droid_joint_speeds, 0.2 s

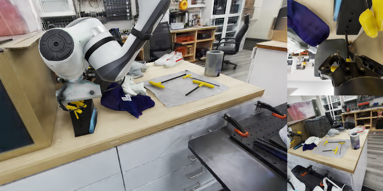R joints 58 44 -2 -87 -78 134 118, 551 583 139, 83 -5 -56, 8 100 3, 45. Camera -104 561 374, 82 -33 -47, -40 -91 -6

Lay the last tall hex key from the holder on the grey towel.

[0.00, 0.00, 0.00, -0.01, -0.01, 0.00, 0.02, 0.49]
